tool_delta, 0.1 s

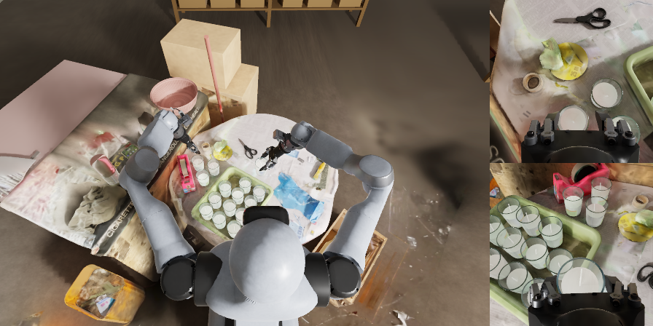R 74 1063 724, -57 82 3, 7 1 100, 70. L -262 1079 832, 29 94 19, 55 0 -84, 56. Camera 1261, 0 82 57, 100 1 0

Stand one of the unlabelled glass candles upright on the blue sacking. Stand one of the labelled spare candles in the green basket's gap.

R500500500500500500486 L497500502500500500501
